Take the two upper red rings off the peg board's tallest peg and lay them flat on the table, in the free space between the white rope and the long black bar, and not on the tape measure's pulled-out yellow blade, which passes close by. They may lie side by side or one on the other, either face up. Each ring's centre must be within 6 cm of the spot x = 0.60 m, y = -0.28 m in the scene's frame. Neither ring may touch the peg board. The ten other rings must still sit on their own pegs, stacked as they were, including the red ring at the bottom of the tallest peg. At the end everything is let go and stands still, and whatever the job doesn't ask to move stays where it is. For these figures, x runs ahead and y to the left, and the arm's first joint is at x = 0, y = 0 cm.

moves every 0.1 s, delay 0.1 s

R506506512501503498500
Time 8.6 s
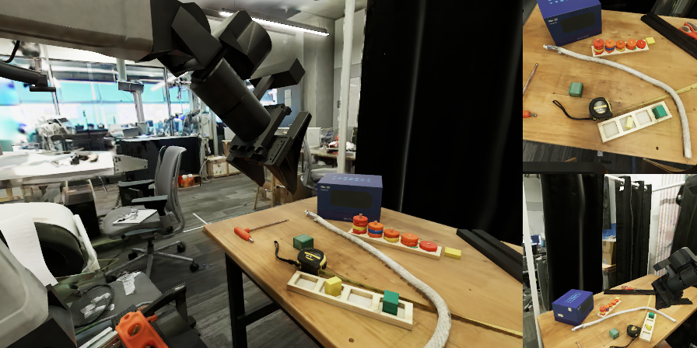C512 R504524354557568546565498424073

R511512524502506496500
R517520534503508495500
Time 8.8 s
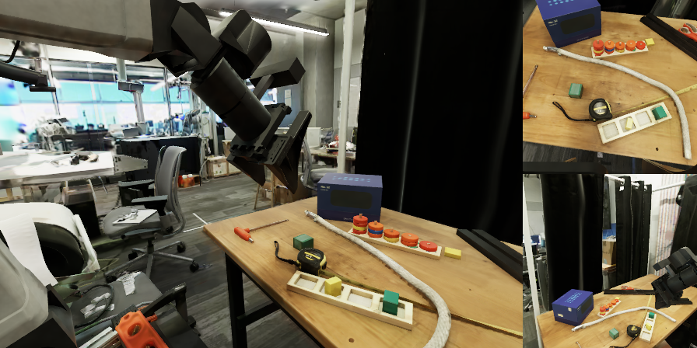C512 R505523356560565547564497423073

R520529538502510495500
R523534536501513496500
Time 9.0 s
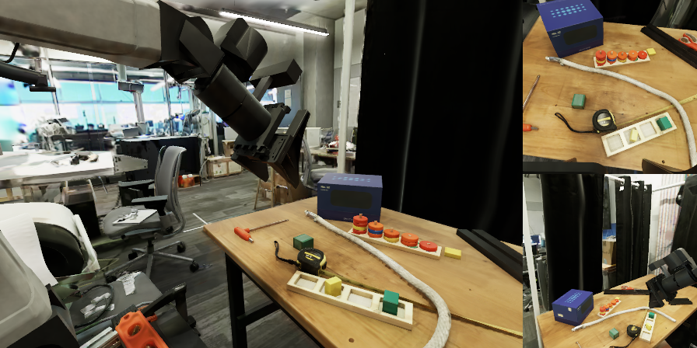C512 R507526363562562547562497422073

R519526525501512497500
R520523525502512495493
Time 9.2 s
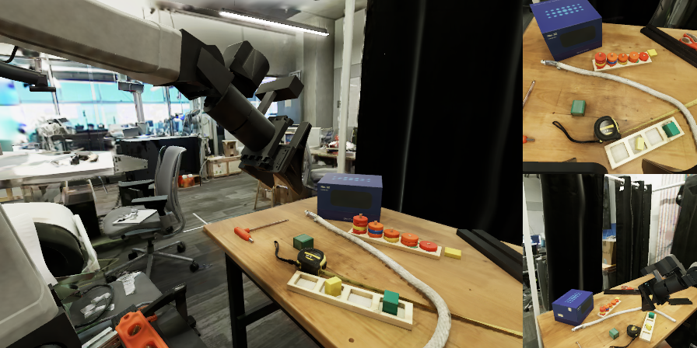C512 R510530369565562544559496419073

R521522526503512494493
R523526532503512494500
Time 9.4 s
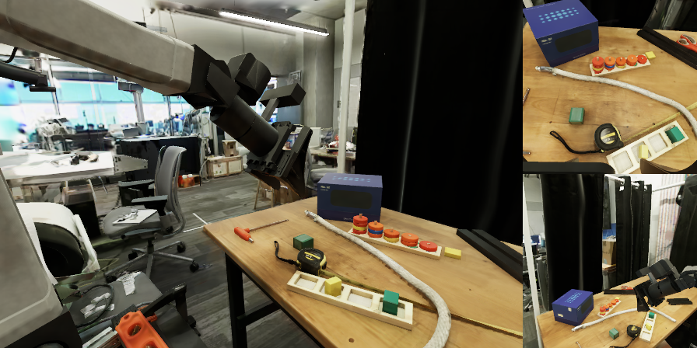C512 R514532374570558542554495416065

R517525525502510496500
R519524524502511495500
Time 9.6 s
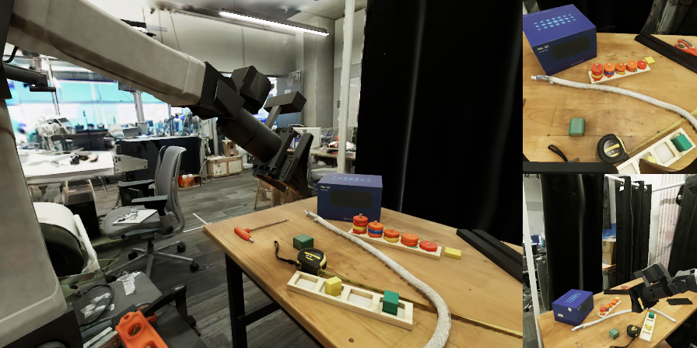C512 R516537378572557539551494414067

R522518527504512494500
R525520533504512493500
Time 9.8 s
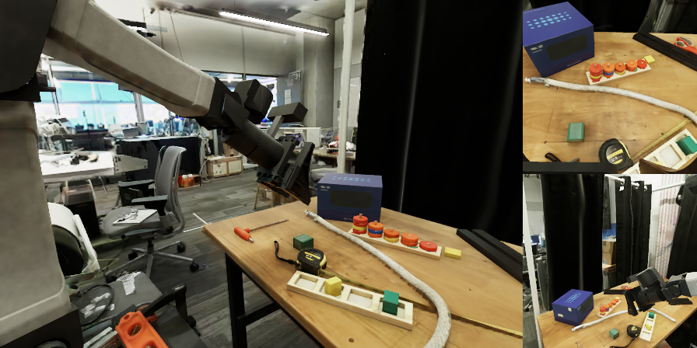C512 R518539381575555537548494412067

R520517527503510494500
R520516526504510494493
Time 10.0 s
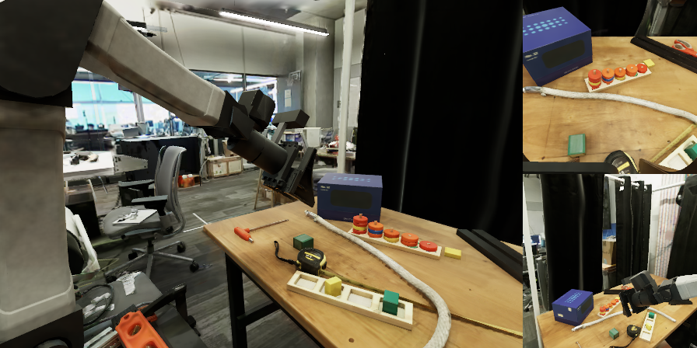C512 R521543386578553535544494410067

R523515526504511493493
R527517533505512492500
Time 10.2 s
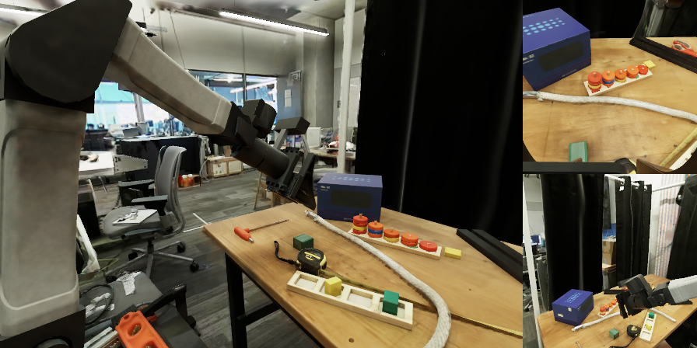C512 R524544390581550532540494409057

R520518526504509494500
R520521523503509495500
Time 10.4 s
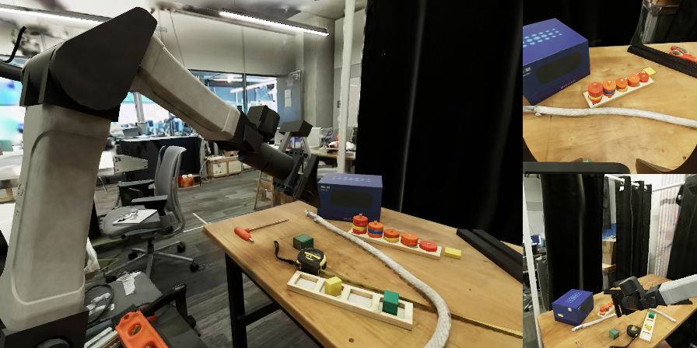C512 R528547395584546530536495407059

R522521523503510494500
R529521529504512493500
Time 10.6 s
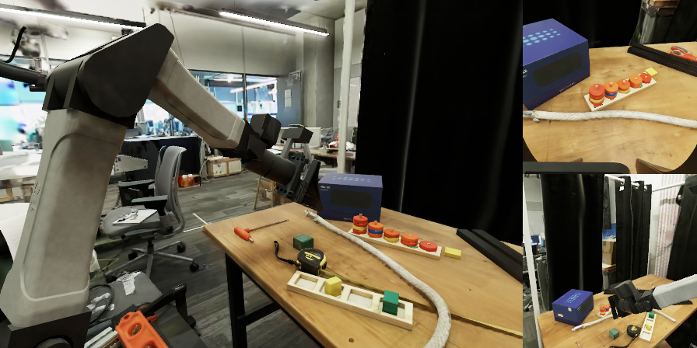C512 R531549398586544527533495406059

R521520522503509495500
R520523519502509495495
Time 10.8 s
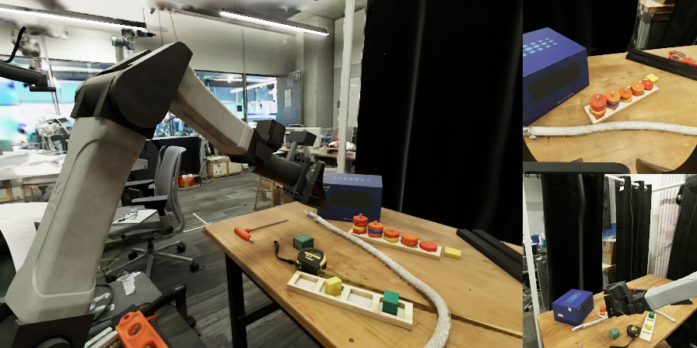C512 R536552404589540524528496404058

R523524518502510495495
R529525523503511493500
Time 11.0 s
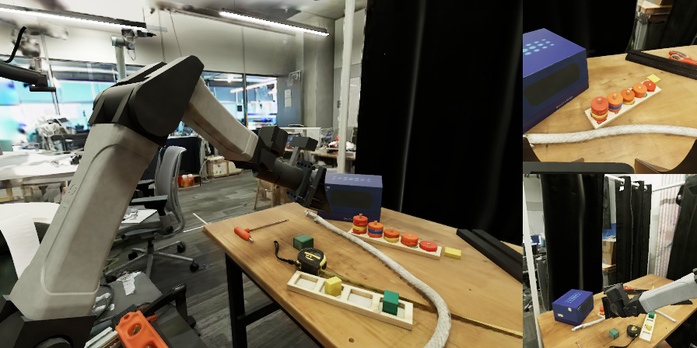C512 R539553406590538522525496403051

R523525517502509495500
R520526510500507497500
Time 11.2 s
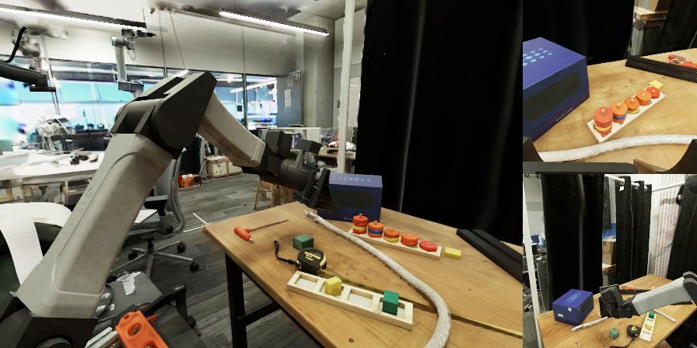C512 R543556411592534519521498402054

R519523506500506498500
R521520507501505498500
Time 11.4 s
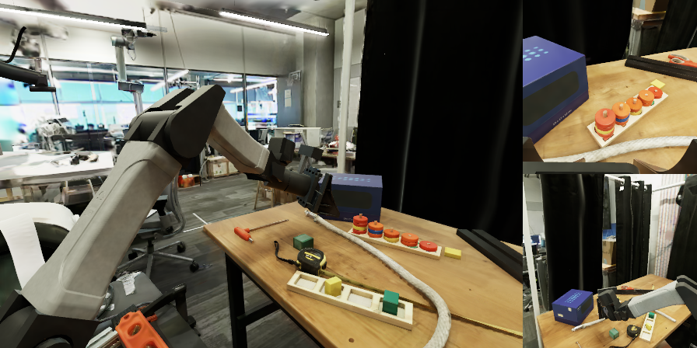C512 R545558413593533517519498402054

R518521506500505499500
R516522501499505500500
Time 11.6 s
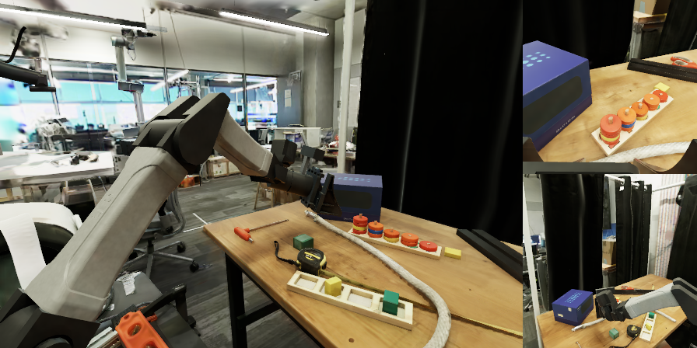C512 R548558415594531517518500402054

R514523497498504501500
R512523495497503501500
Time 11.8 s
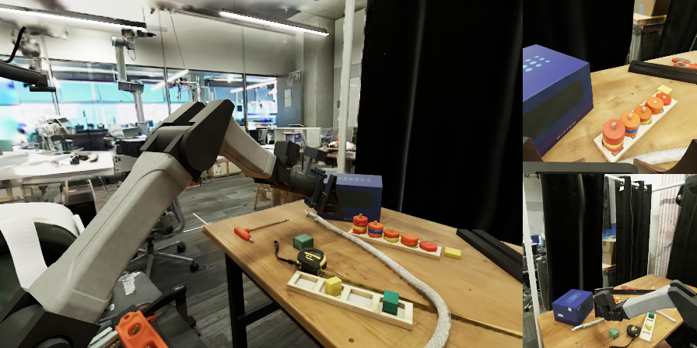C512 R551559416594530516517501401054

R511524495497503502500
R511524496496502502500
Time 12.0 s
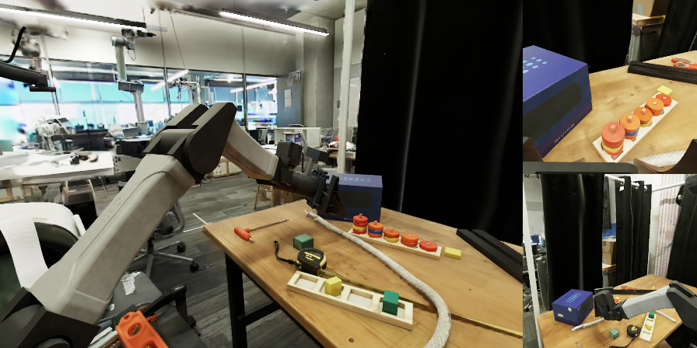C512 R552559416594529516516501401054

R510524496496502502500
R508525495496501502500
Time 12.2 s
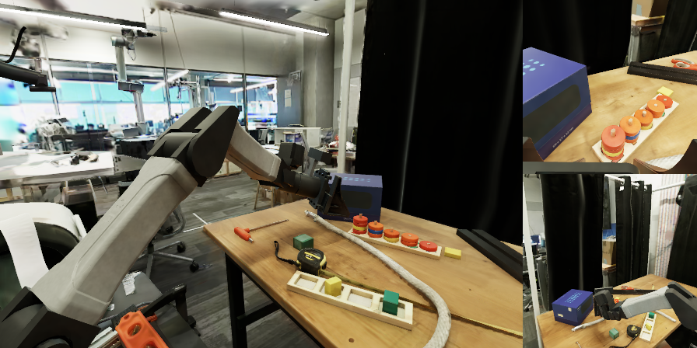C512 R554560417595529515515502401054

R505525495495501503500
R503524495495501503500
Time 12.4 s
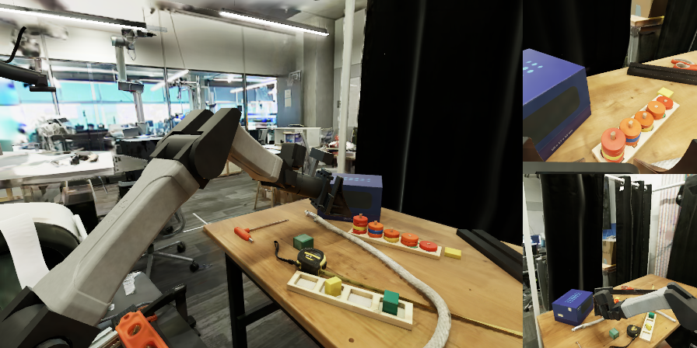C512 R554560417595529515515502401054

R502522496495501503500
R500522495495501503500
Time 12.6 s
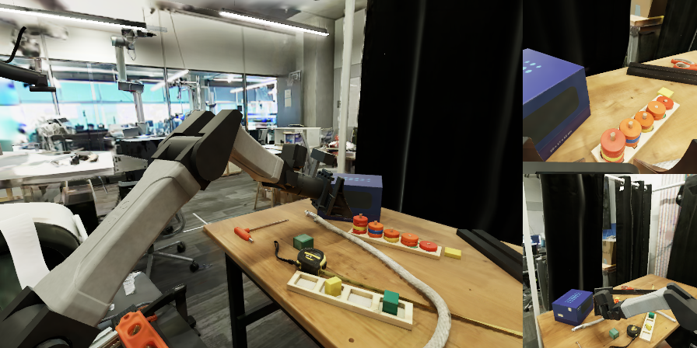C512 R555560417595528515515502401054

R500523494495501503500
R499525493494500503500
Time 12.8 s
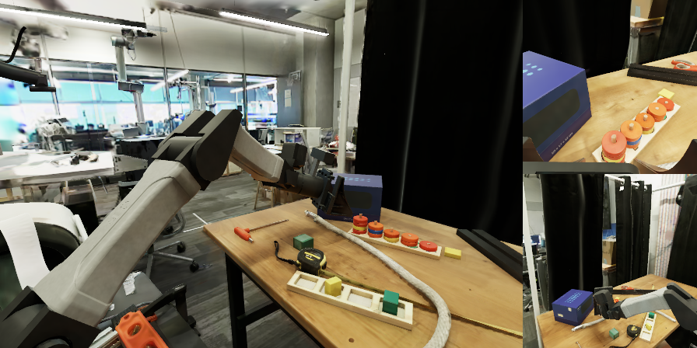C512 R555561417595528515515502401054

R499523494495500503500
R500517494496501503500
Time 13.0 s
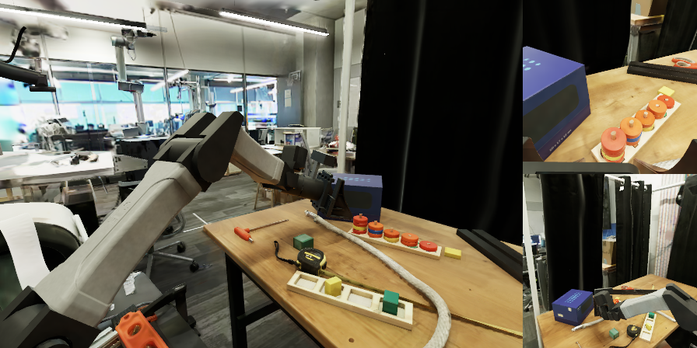C512 R555564417594530514515500401054

R499510495497500502500
R499504497
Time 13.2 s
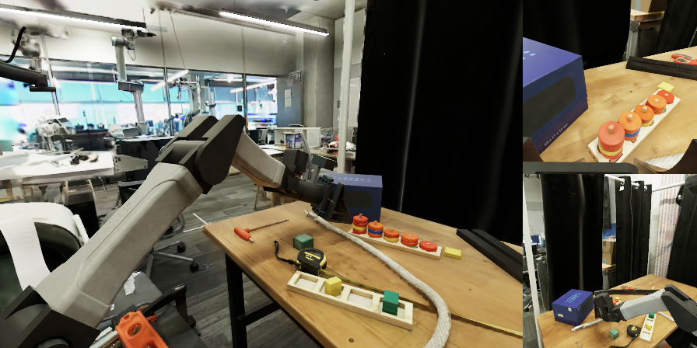C512 R555566416594531513515498401054

hold
hold
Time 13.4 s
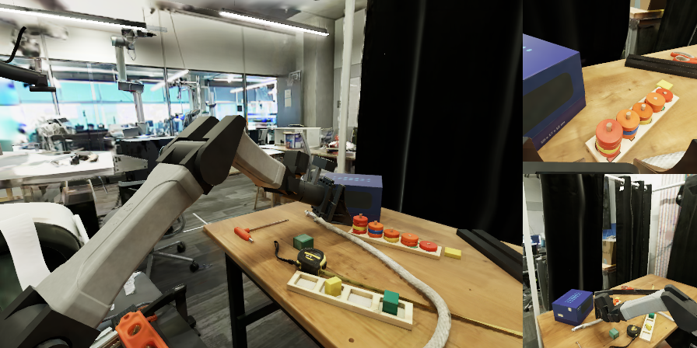C512 R555566415594532513515498401054

hold
hold
hold
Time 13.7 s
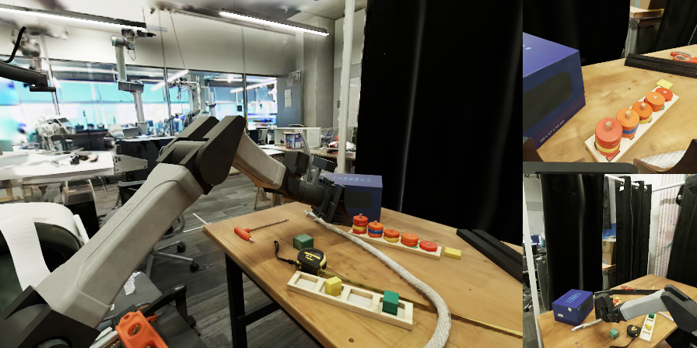C512 R555567415594532513515497401054

R500497501
R500496501
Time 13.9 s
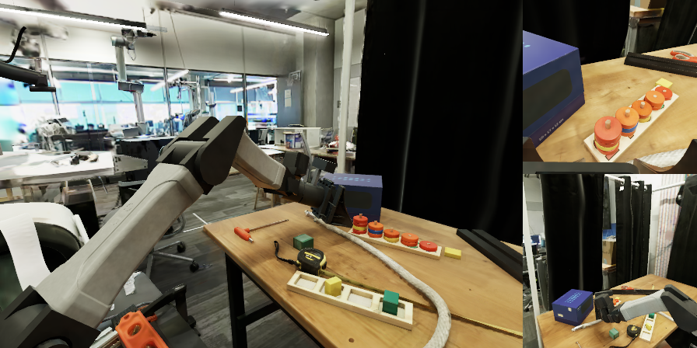C512 R555567415594532513515497401054

R500496501
R501495502
R501494502
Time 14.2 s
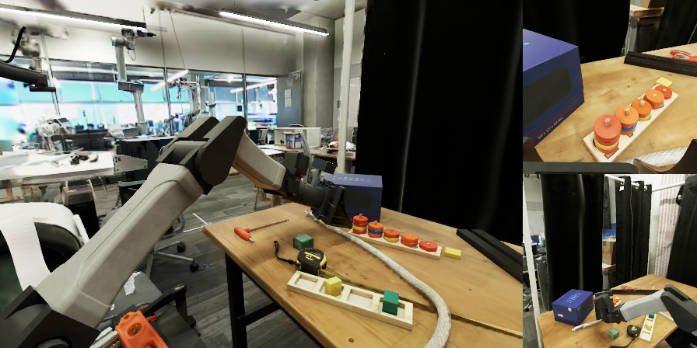C512 R554567415594532513515497401054

R501494502
R510496504
R517497505
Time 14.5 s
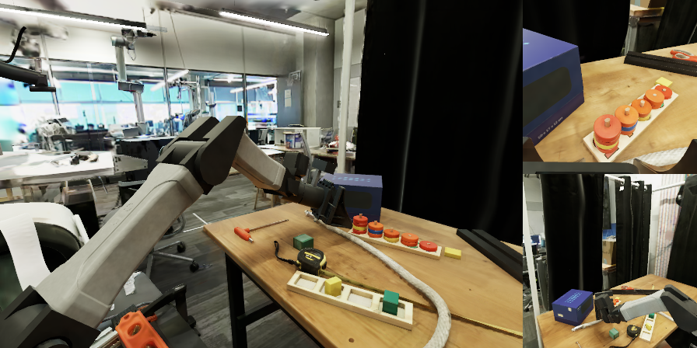C512 R554567415594533513515497401054

R522498506
R517505503
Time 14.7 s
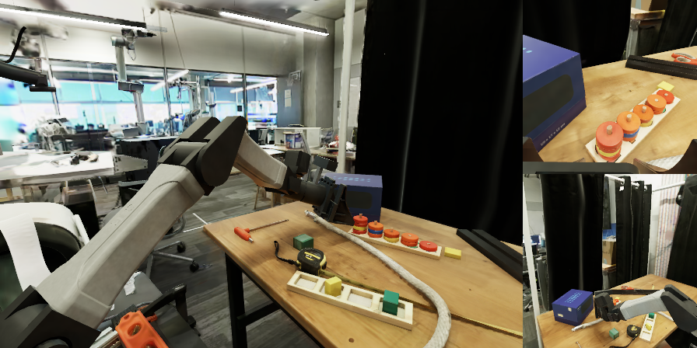C512 R558563417595529514515501401054

R512516500497500502500
R508522500495500504500
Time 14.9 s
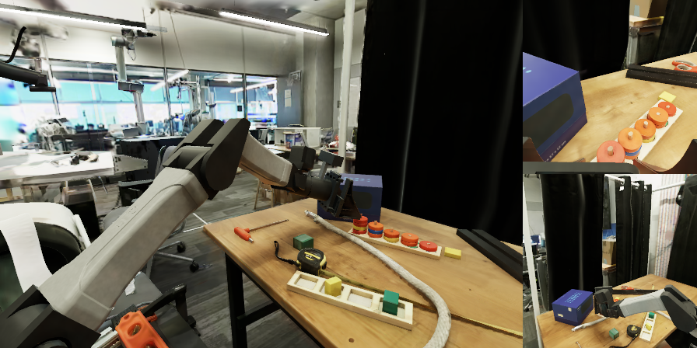C512 R561562417595528514514502401054

R507522502495500504500
R508519501496500503500
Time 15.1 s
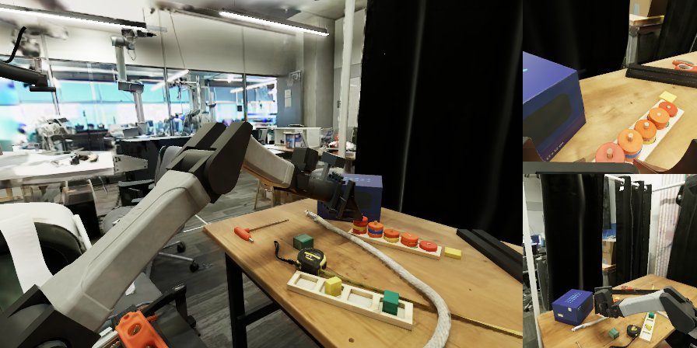C512 R562563418595529514514501401054

R507517499496500503500
R508515499497500503500
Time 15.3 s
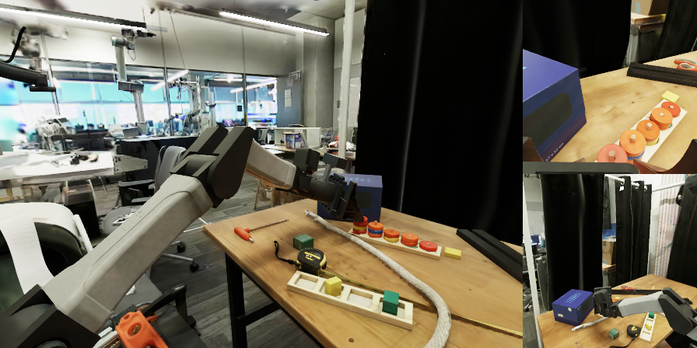C512 R563564418595529514514501401054

R508516499497500503500
R506516499497500503500
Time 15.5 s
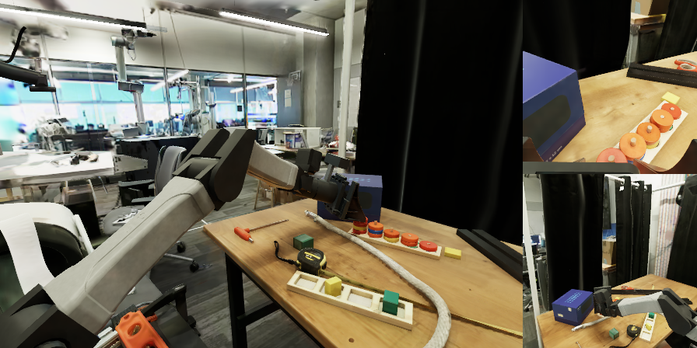C512 R565564418595529514514501401054

R503517499496500503500
R500517499496500503500
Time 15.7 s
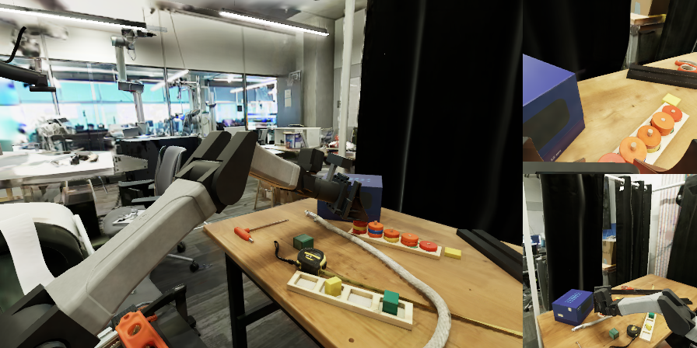C512 R566564418595529514514501401054

R499516499496499502500
R499515499497499502500
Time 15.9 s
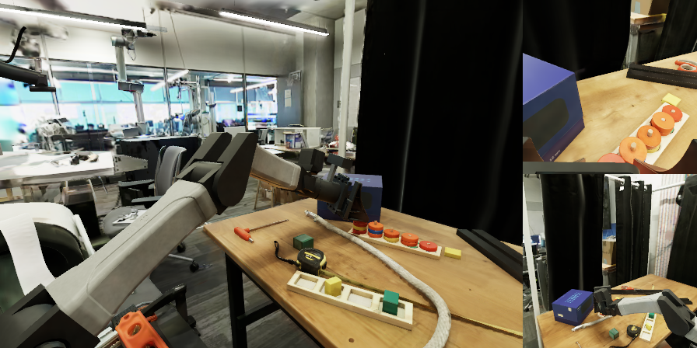C512 R566564418595529514514500401054

R499515499497500502500
R499515499498500502500
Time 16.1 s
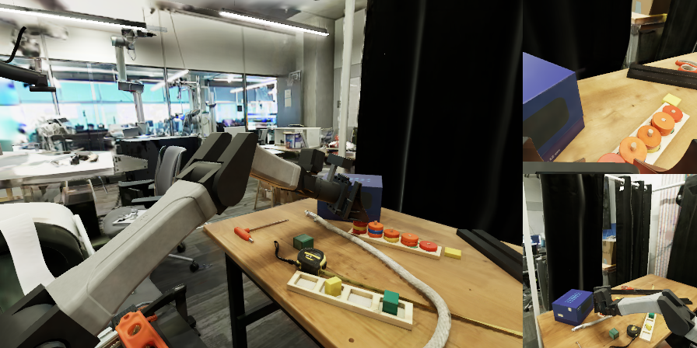C512 R566565418594530514515500401054

R499512499
R500505499
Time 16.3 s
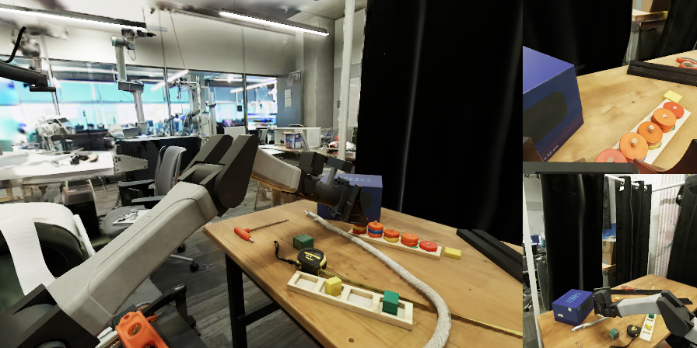C512 R565569417594532513515498401054

R500498500
R501494501
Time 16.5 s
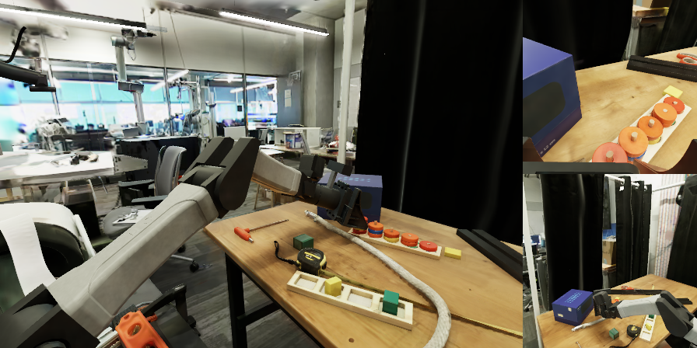C512 R565569417594532513515497401054

R501495501
R501494501
R501495501
R501495501
R501495501
R501496501
R501497500
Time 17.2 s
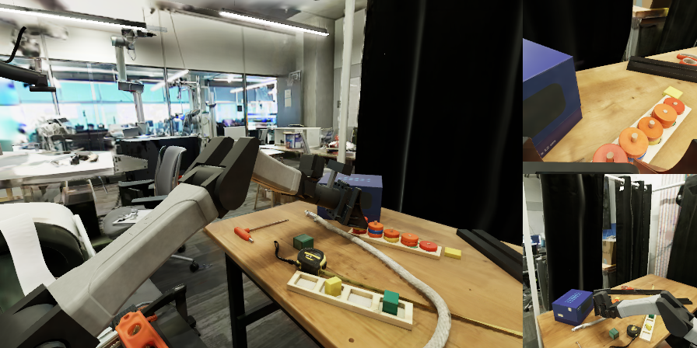C512 R566569418594532513515498401054

R500498500
hold
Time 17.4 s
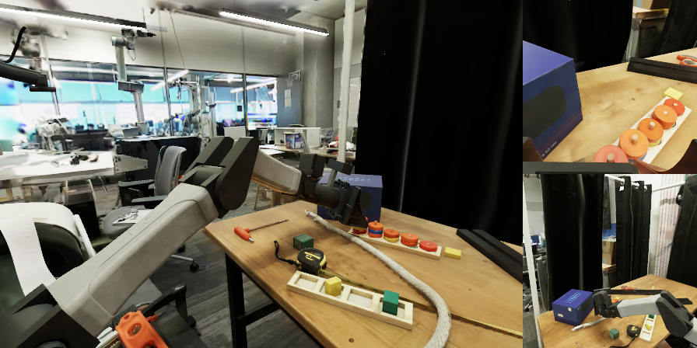C512 R566568418594532513515498401054

hold
R500499500500500500460
R500499500500500500460
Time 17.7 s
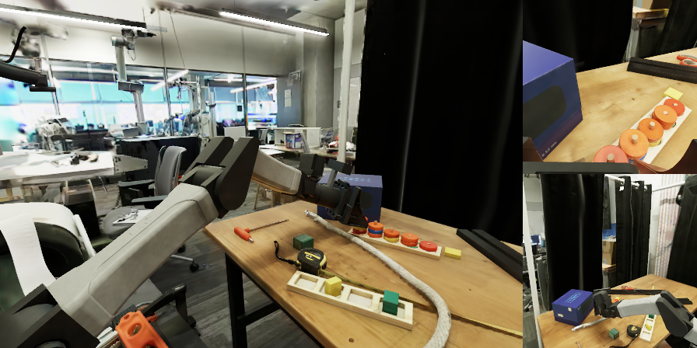C512 R566568418594532513515498401041

R500499500500500500460
R500499499500500500468
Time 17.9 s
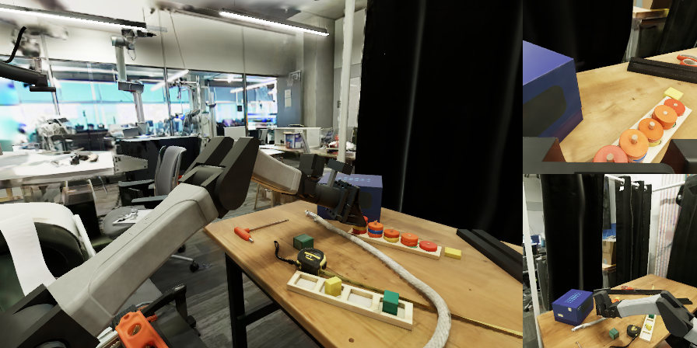C512 R566568418594532513515498401033

R500499499500500500469
R500499500500500500469
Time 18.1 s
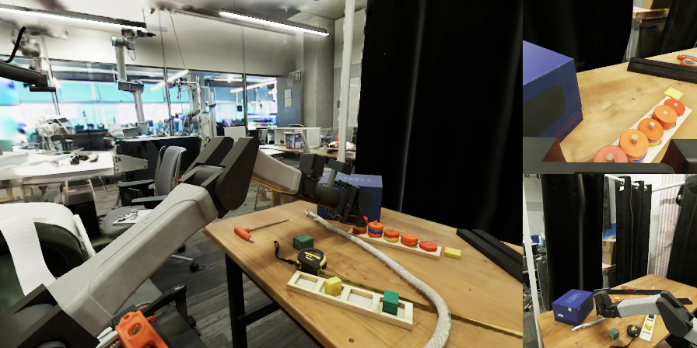C512 R566568418594532513515498401033

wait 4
R500497500
R500494500
R501490500
R501485501
R502478501
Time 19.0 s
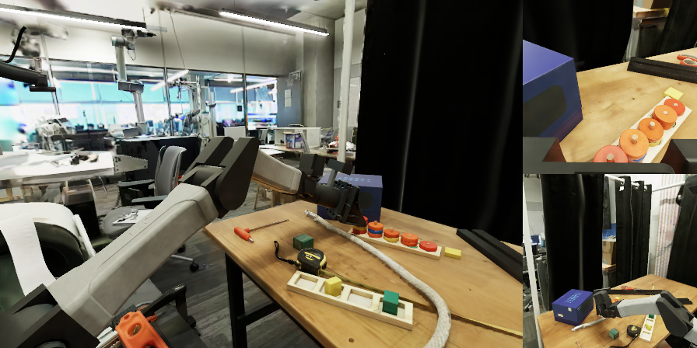C512 R566568418594532513515497401033

R502473501
R501469501
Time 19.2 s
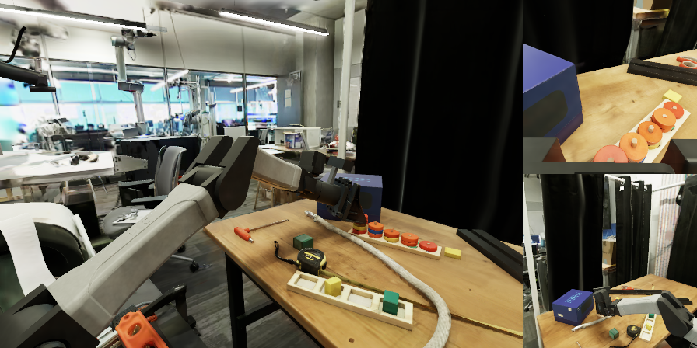C512 R566565418594532513515498401033

R500467500
R499465499
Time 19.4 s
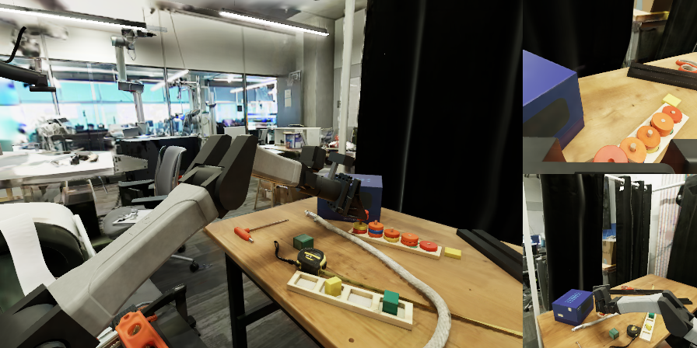C512 R566562418594532513515497401033

R498463498
R498470497
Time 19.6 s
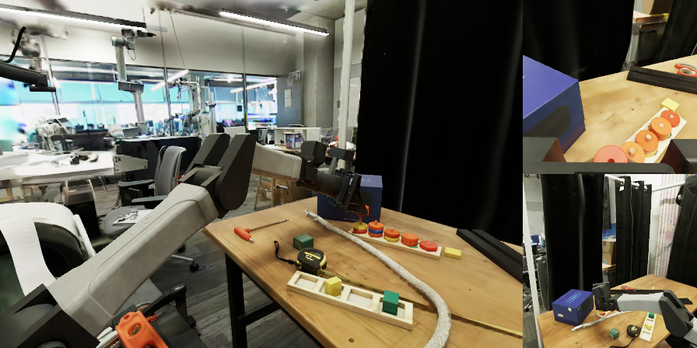C512 R566559418594533513515497401033

R498474498
R499478499
